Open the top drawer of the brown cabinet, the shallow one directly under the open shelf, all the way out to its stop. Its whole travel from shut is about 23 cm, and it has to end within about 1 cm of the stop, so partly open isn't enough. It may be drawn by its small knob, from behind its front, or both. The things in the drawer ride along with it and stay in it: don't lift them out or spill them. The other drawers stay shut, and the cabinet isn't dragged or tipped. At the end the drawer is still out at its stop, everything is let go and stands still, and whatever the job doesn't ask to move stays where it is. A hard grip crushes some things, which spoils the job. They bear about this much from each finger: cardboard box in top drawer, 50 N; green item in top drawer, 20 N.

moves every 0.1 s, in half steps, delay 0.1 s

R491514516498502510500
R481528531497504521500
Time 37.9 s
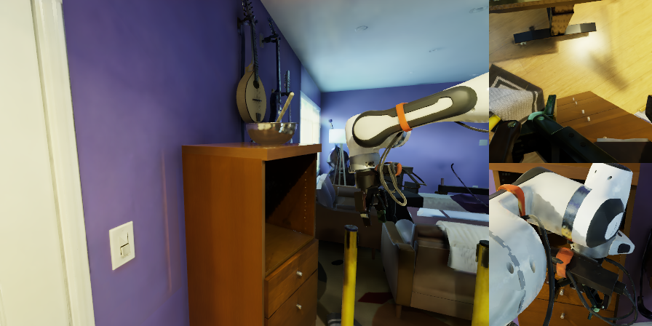C507 R603576420506596471419488443087e661493340

R465552557493506539491
R453572573491508553491
R446586579488510560488
R442590579489512563495
R437588574489512563490
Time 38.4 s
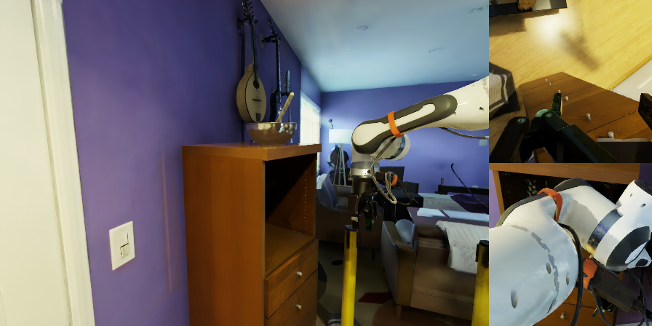C507 R595587431476591466423461449073e657493349

R433586568490510564494
R431582563492510565490
R428580561493510563495
R428578557493512563491
R426576556494512561500
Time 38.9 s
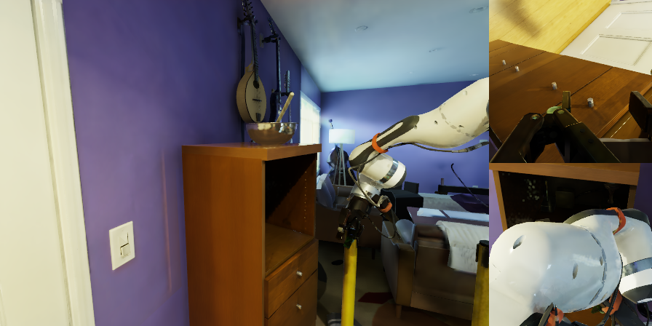C507 R582601441439570463443429459060e647494365

R431568550494510557500
R436558543493508554500
R451542535495506544500
R462528529497504536500
R477510522500502524500
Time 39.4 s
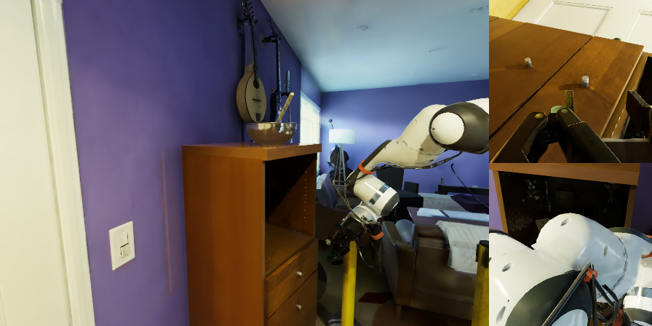C507 R571613447419547464464413466056e636500381

R484496515501502516500
R491486511502502510500
R494482508502502510500
R495482506501502507500
R497484503501502507500
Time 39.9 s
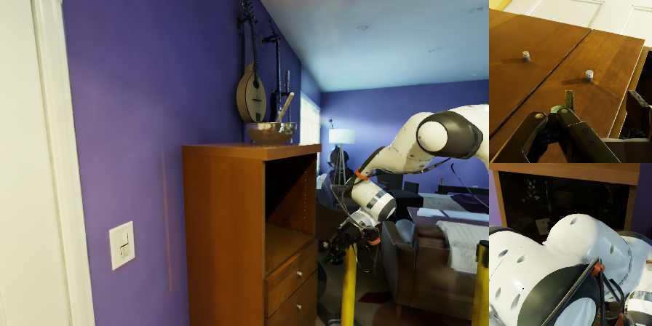C507 R570614449418544465467412466056e633503385

R497488501501502507500
R498490499
R501494498
R501498498
R500498496
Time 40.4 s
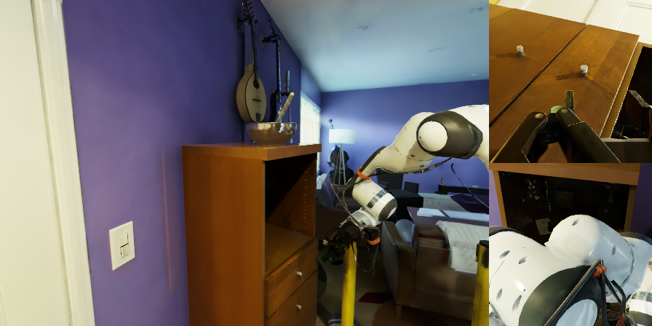C507 R569613449416542466470411465056e633503385

R500500496
R500500496
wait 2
R473518481
R444536463
R424552454501502498500
R415564454503502495500
R424564465503502493500
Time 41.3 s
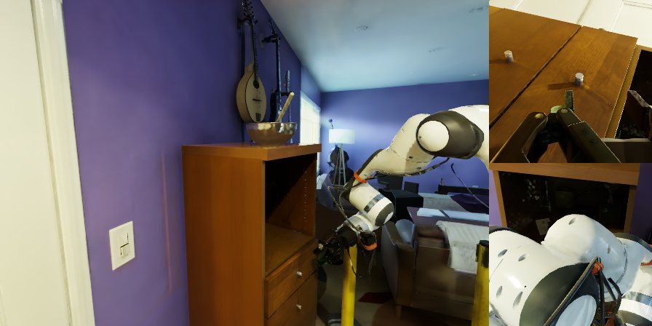C507 R560616443415539466472410467056e631503385

R434558476503502493500
R448550489503502495500
R460544497503502495500
R471538502503502495500
R475536506503502493500
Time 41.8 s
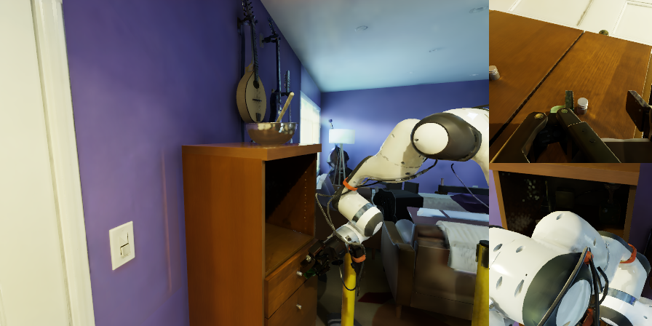C507 R550622438415539466472410467056e627504385

R479530508503502493500
R482528510503500493500
R487524509503500495500
R491524511503500495500
R491524514504500495500
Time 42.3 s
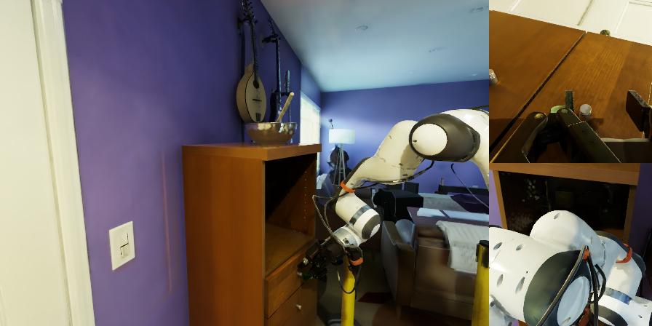C507 R548623437415539466471410467056e625505385

R491522514504500495500
R492522512503500495500
R493520510503500495500
R494514508
R497508505
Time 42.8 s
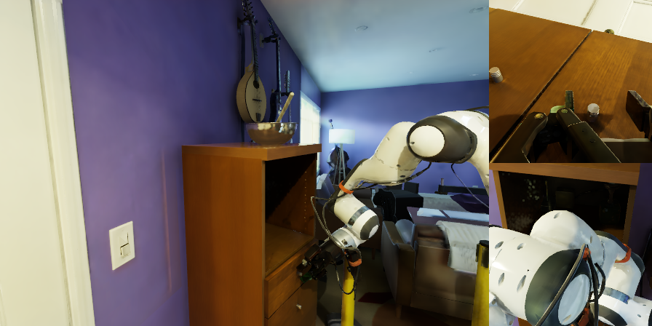C507 R547625438415542467470411466056e624506386

R500502504
hold
R504496502
R503496499
R503496499
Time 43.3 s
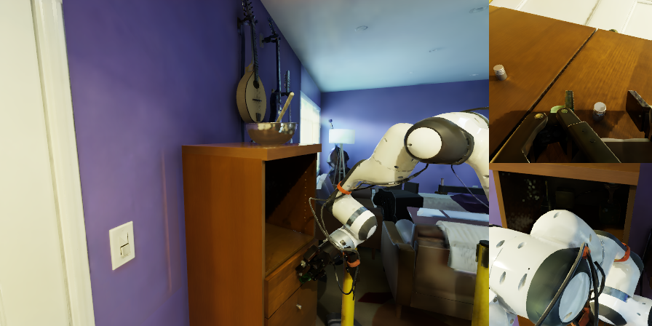C507 R547626439416542467469411466056e623506386

R501496498
R500496496
R500496496
R500496496
R501496498
R501496498
R501496498
R501496498
R501496498
R501496498
R501496498
R501496498
R501496498500500500460
R502496496500500500460
R502498496500500500460
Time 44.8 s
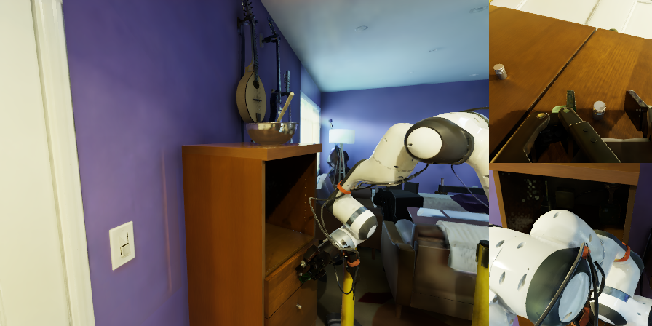C507 R547626439416542467469411466043e623506386

R502500496500500500460
R502500496500500500467
R501502498500500500477
R497494497499498502487
R496494498499498502488
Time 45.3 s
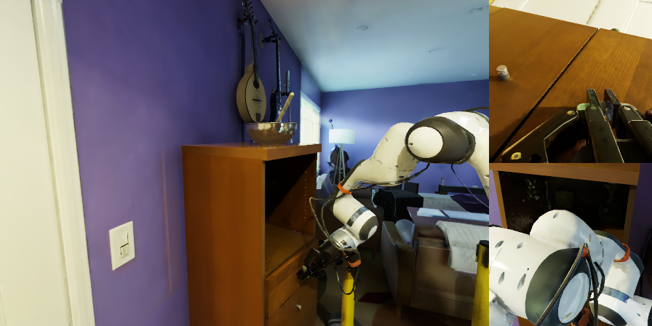C507 R548626439416543468468411466013e624506386

R496494498499498502488
R496494498
R496494498
R496494498
R496494498
R509506491
R523510484
R548520467
R571528451502498501490
R573530452505498498490
R586534443508500493490
R595538438508498488490
R604544431509498486490
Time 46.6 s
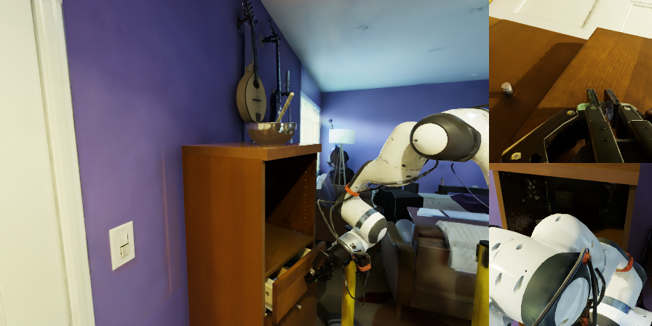C507 R555626432415540467470410467013e627504383

R612548428509498486490
R615552427509498486490
R619552429509498484490
R602548446510498483490
R604546447512500479490
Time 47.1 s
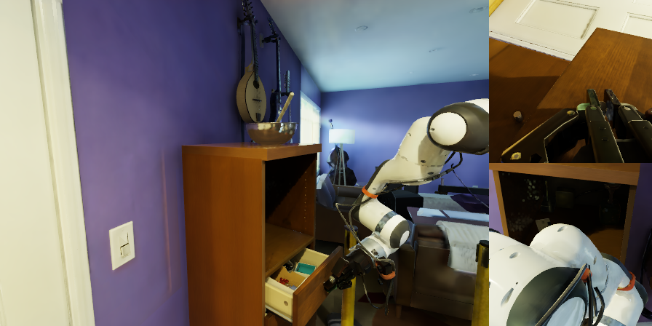C507 R568626421415540467471410467013e635499378

R608544446512502479490
R608540448513500482490
R610538447511500485490
R607538455509500489490
R593536466509502489490
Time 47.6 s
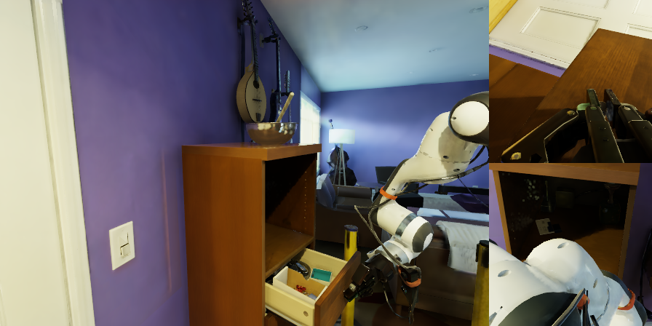C507 R579627411415542467469411467013e642496372

R581532471511502485490
R573530481512502484490
R566530486512502484490
R560528490511502485490
R555528495509502489490
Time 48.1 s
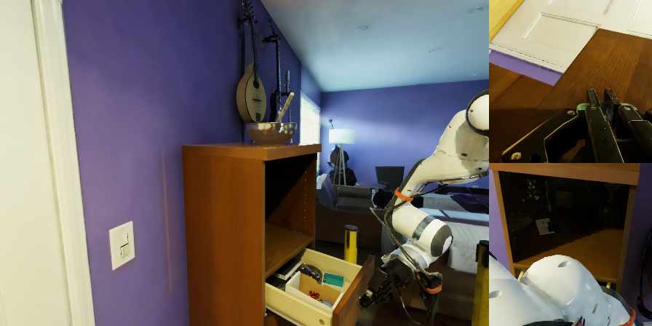C507 R587627404416542467468411466013e648494367

R553526496509502491490
R548526500509500491490
R548526500509500489490
R548526500510500487490
R547526502510502487490
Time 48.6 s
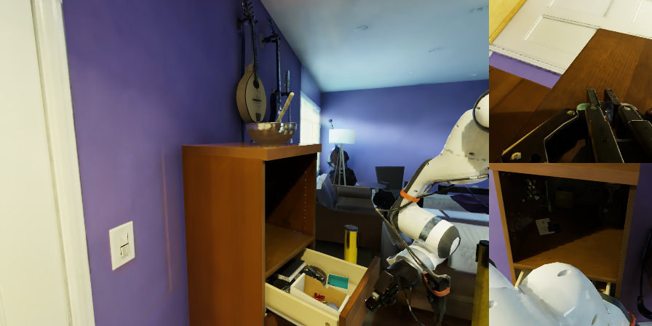C507 R589627402416542467469411467013e650494365

R544526505510502487490
R544526505510502487490
R544526505510502487490
R544526505509502489490
R544526505509502489490
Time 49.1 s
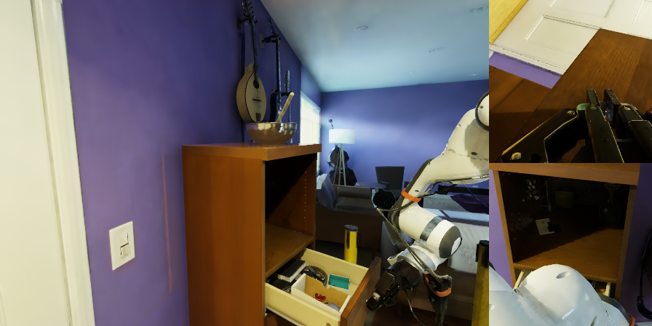C507 R589627402416543467468412466013e650494365

R544526505509502489490
R544526505509502489490
R544526505509502489490
R544526505509502489536
R545526503509502489536
R554522503509502489540
R554516507509502489540
R562486518508502493540
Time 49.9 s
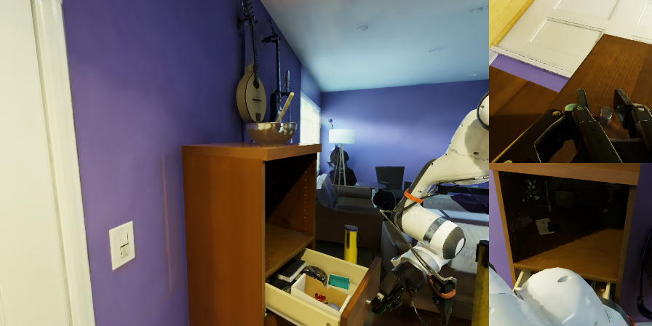C507 R593628401417545468466412466037e652493363

R573460527508502493540
R575428533507504494536
R570400534503504497526
R546416530503506499517
R527444523503504497507
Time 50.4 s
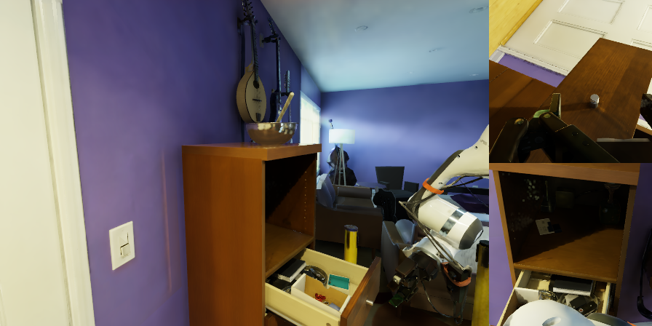C507 R604620403418547468465414463084e660493353

R513474515
R508496506
R510506502498502495500
R511508505496502494500
R510506507
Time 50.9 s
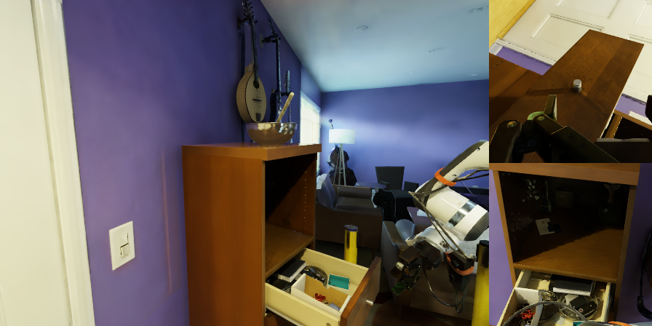C507 R606614404417547470465414462087e664493344

R509506509
R507504508
R505504509
R503504508
R501504507
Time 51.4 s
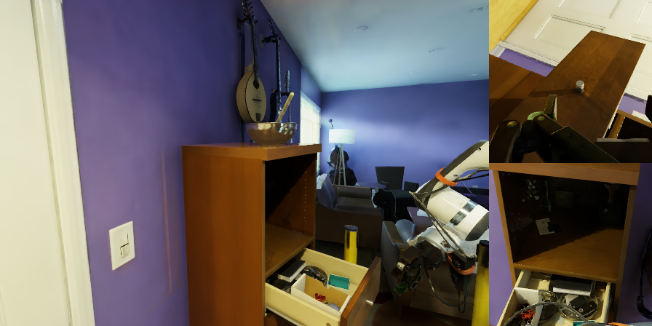C507 R607614405417548470464414463087e664493344

R500504504
R501506503
R500504500
R500504500
hold
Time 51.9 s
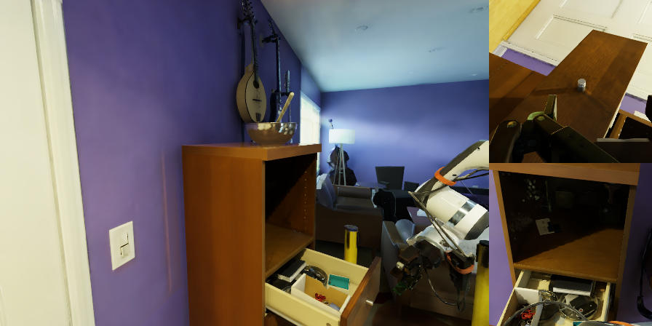C507 R607615405418548470463415463087e664493344

hold
hold
hold
hold
hold
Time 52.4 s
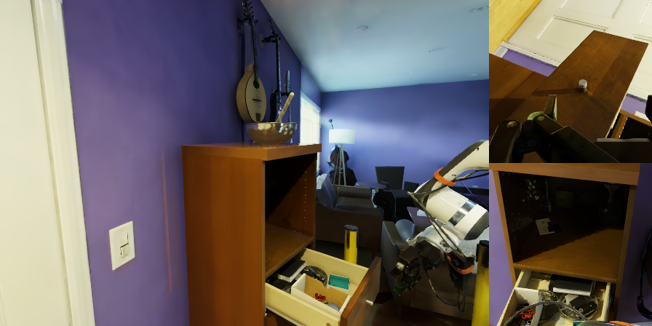C507 R607615405418549470463415463087e664493345

hold
hold
hold
hold
hold
